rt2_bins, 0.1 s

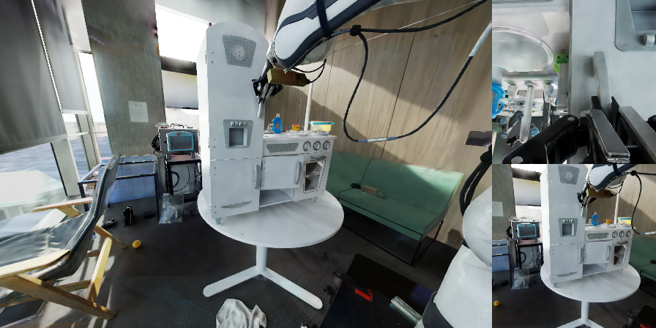R 630 -119 164, 67 -27 -69, 38 93 0, 13. Camera 134 409 88, 71 -65 -28, -67 -74 3

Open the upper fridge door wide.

0 128 128 128 128 128 128 255
